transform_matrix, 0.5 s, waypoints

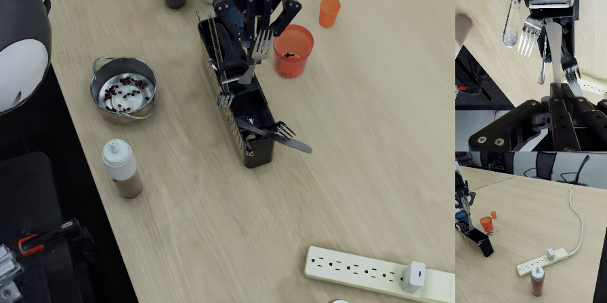R 547 235 232, -20 -55 -81, 98 -18 -12, 7. Camera 351 -242 998, 13 40 -91, 95 -31 0
matrix: 0.082 0.976 -0.204 0.547 0.813 -0.184 -0.552 0.235 -0.576 -0.120 -0.808 0.232; gripper: 0.007

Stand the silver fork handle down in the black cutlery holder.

matrix: 0.073 0.977 -0.201 0.553 0.799 -0.178 -0.574 0.248 -0.597 -0.119 -0.794 0.177; gripper: 0.000
